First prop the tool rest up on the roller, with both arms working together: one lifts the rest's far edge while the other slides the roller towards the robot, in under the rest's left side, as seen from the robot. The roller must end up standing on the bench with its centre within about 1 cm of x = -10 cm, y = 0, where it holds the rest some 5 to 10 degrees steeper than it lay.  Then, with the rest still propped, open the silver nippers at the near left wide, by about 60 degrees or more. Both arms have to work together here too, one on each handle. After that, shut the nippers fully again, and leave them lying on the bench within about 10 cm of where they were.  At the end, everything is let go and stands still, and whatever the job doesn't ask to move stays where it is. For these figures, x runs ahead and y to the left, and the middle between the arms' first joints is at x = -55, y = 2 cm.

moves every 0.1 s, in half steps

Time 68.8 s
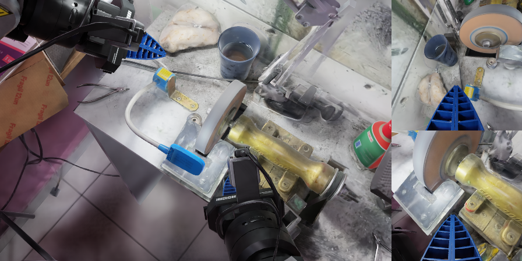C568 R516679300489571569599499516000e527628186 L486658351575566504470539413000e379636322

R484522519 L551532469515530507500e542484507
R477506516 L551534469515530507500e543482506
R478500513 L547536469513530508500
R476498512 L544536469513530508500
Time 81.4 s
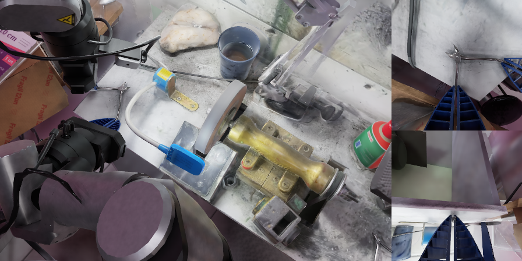C568 R460686333523573564406499535004e493599263 L447686351497600496502496400003e392594331

R503500500500496500497 L499502523501542502497
R504500499 L501504519501536502497
R504500499500496497497 L501504516498530501497
Re509510496 L500504510498516501497
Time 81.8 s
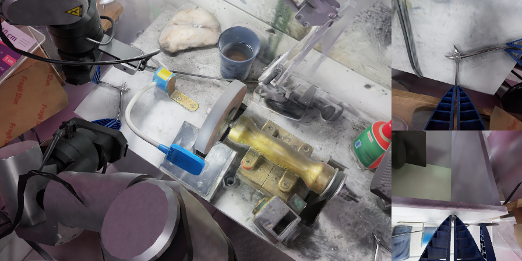C568 R460686333522573564405500532004e494599262 L447686354496600497477496403003e394596330

Re509510496 L497502502
L497502500
L497502500
L496502501
L496502501
L497502500
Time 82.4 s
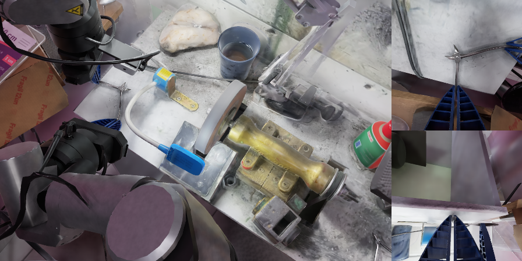C568 R460686333522573565405500532004e495600262 L447686354496600497476496403003e394596330

L498502501
hold
hold
L495502493500486500497
R498498501500502500497 L495502486500472500497
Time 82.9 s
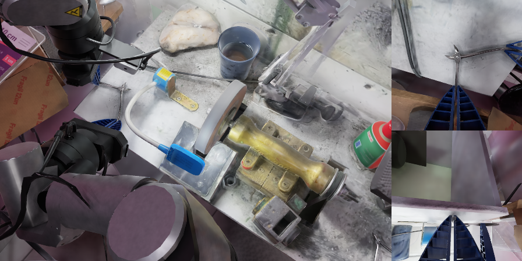C568 R461686332522573564405500532004e495600262 L447686353497600496484496401003e393596331

R498498501500504500497 L495502482501462502497
R497498502501504502497 L493502480501458502497
R496498501501506502497 L496500476500454500497
R496498501500506500497 L496500473500448500498
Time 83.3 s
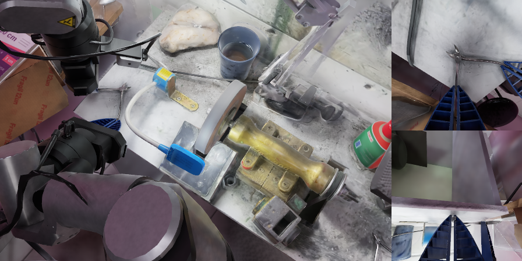C568 R460686333524573564406500535004e494601262 L447686348498600495518496402003e391594331

R494500502500506500497 L500500473500446500497
R496500501500506500497 L503500473500446500497
R496500501500506500497 L508500473501448502498
R497500500500506500497 L510500476500448503497
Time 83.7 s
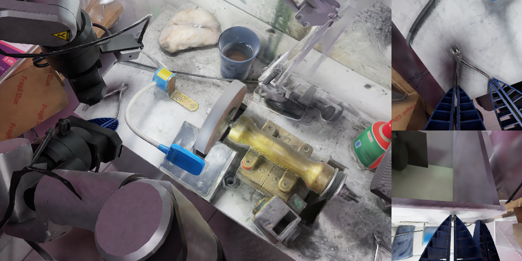C568 R459686333526573563407500538004e491602263 L448686343499600495556496417003e390593331

R497502500 L512500479498452501497
R497502500500506500497 L512502479500456500497
R497504500500506500497 L512504482500462500497
R497504500 L511504485500468500498
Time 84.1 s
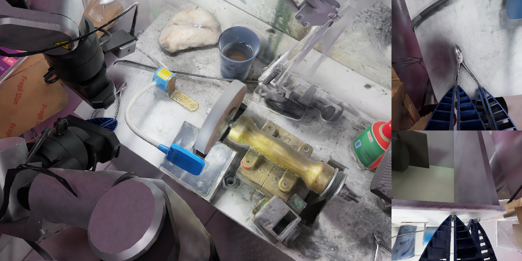C568 R459686333528573563409500541004e490602264 L451686339501600495579496439003e392592331

L506502491500484500498
Re492494503 L504500495
Re492492503 L504500495
L502500496
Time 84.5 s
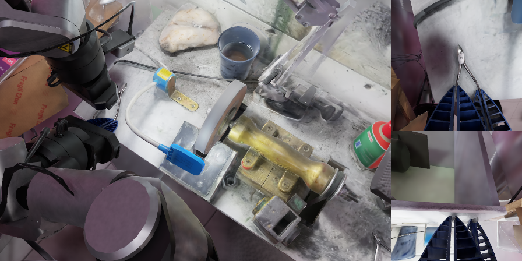C568 R459687333528573562409500541004e489602264 L451687339501600495582496443003e392592331

L502500496
L504500495
L502500496
L502500496
R498500501500502500514 L500498497500504500514
R498500501500502500512 L499498498500508500512
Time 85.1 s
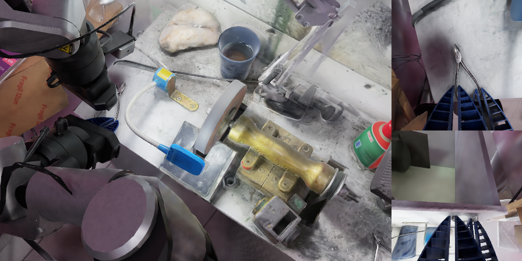C568 R459686333529573562409500542010e489601264 L451687338501600495581496441010e392592331

R497486492498500501509 L500482503500506500514
R495474486 L497466507500500500506
R500450476500500500505 L493446515502500499523
R500436461500500500505 L485434520502500499521
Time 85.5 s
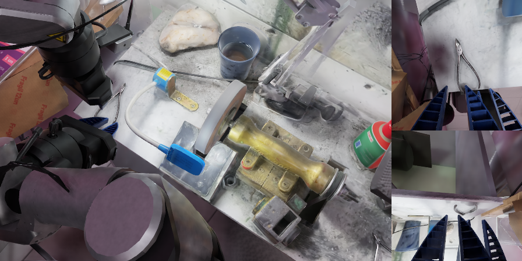C568 R459679329529573562409500542018e490596264 L449680339500600494580496440033e390588330

R498430455500500500523e508426494 L480430524502498499511
R499432454500500500521e503416490 L478432525
R501456477502498499511 L489460515
R501484494 L500484510
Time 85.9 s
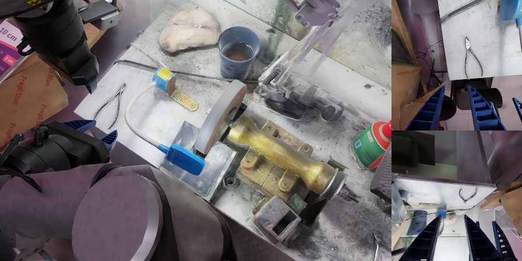C568 R459669322528573562409500542039e492585263 L446670342500600494580496440039e386583330

L501498504
L501498504
L501498504e499490498
L501498504
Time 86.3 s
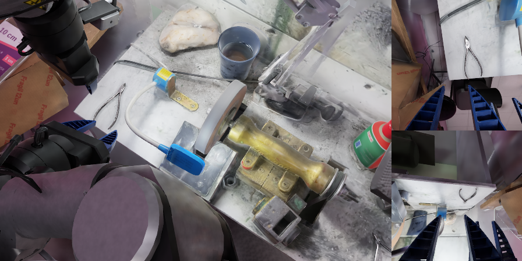C568 R459669322528573562409500542039e492585262 L446669342500600494580496440039e386583330

L499498506
hold
hold
hold
hold
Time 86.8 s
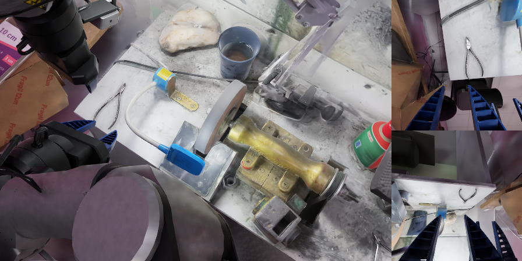C568 R459669322528573562409500542039e492585262 L446669342500600495580497440039e386583330

hold
hold
hold
hold
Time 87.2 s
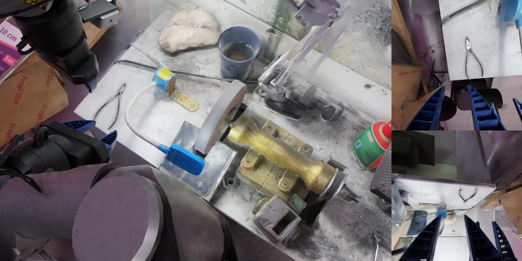C568 R459669322528573562409500542039e492585262 L446669342500600495580497440039e386582330

hold
hold
hold
hold
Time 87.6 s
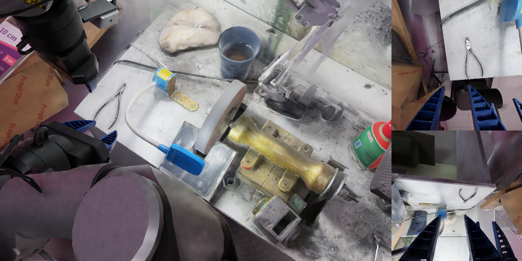C568 R459669322528573562409500542039e492585262 L446669342500600495580496440039e386582330

hold
hold
hold
hold
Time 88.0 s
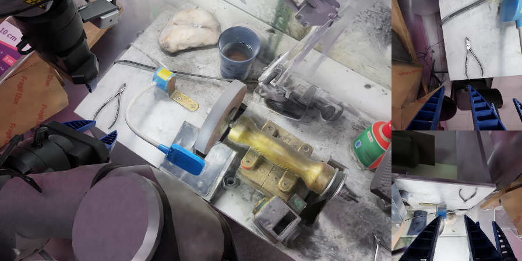C568 R459669322528573562409500542039e492585262 L446669342500600495580496440039e386582330

done
